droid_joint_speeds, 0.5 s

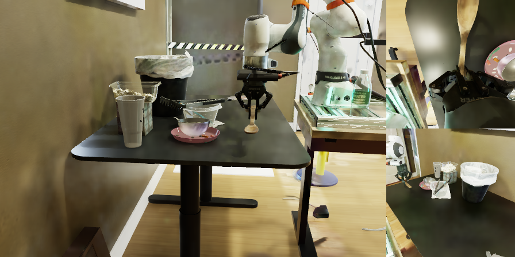R joints 32 16 10 -147 -13 159 143, 320 298 97, -1 -5 -100, 100 0 -1, 19. Camera 328 1552 388, 16 -95 -27, -99 -17 0

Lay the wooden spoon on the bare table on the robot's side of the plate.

[0.24, 0.17, -0.10, -0.03, -0.17, 0.18, 0.27, 1.00]
